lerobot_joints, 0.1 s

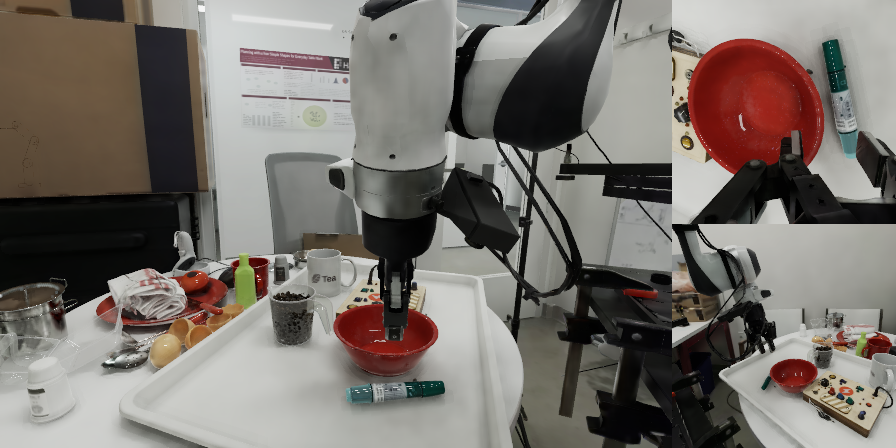R joints 7 24 8 -138 -55 151 51, 442 97 124, 7 -32 -94, -25 91 -33, 40. Camera 345 492 322, 40 -90 -19, -91 -41 0
{"j1.pos": 7.1, "j2.pos": 24.1, "j3.pos": 8.2, "j4.pos": -138.4, "j5.pos": -54.9, "j6.pos": 150.8, "j7.pos": 50.9, "grip.pos": 48}

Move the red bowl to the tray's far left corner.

{"j1.pos": 8.4, "j2.pos": 26.5, "j3.pos": 6.7, "j4.pos": -136.5, "j5.pos": -57.9, "j6.pos": 151.6, "j7.pos": 53.7, "grip.pos": 49}
